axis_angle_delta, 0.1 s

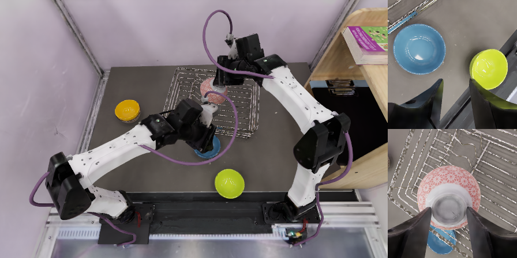R 445 -59 240, 58 47 -67, 32 -89 -34, 50. L 211 -3 178, 29 -62 -73, -70 -66 28, 35. Camera -110 20 854, 49 3 -87, 0 -100 -4

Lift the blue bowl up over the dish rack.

right position: 0.6 -1.9 -2.4; rotation: -0.99 0.14 0.08 19.9; gripper: 0.7
left position: 0.3 -2.0 -3.7; rotation: 0.75 -0.51 -0.41 20.5; gripper: 3.5
